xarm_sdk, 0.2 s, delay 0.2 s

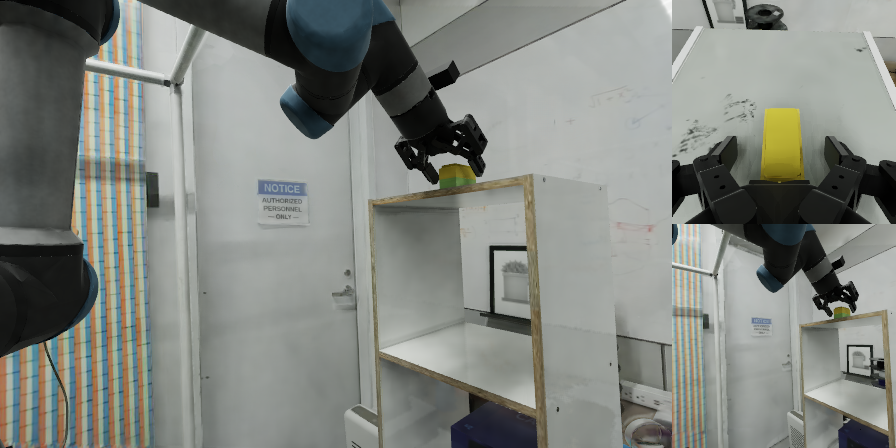R 657 -115 327, 74 5 -67, 6 -100 0, 77. Camera 160 -462 235, 57 82 3, 82 -57 -4
arm.set_servo_cartesian([656.9, -114.8, 327.1, 179.8, -47.9, 3.8])
arm.set_gripper_position(770)

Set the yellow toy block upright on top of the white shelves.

arm.set_servo_cartesian([601.2, -119.6, 390.4, 179.8, -47.9, 3.9])
arm.set_gripper_position(848)
